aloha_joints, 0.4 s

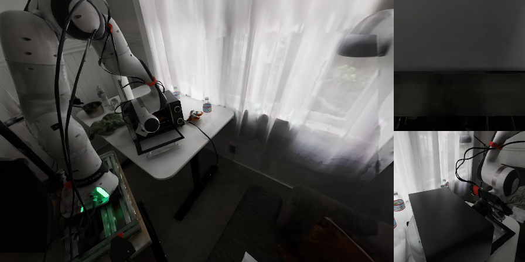R joints 17 17 6 -152 115 120 10, 336 336 118, 11 91 -39, 99 -13 -2, 0. Camera 154 -578 657, 42 66 -62, 81 -58 -7
[0.293, 0.304, 0.098, -2.658, 2.015, 2.088, 0.171, 0.00]

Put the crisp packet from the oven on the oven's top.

[0.277, 0.248, 0.064, -2.710, 1.961, 2.164, 0.179, 0.00]
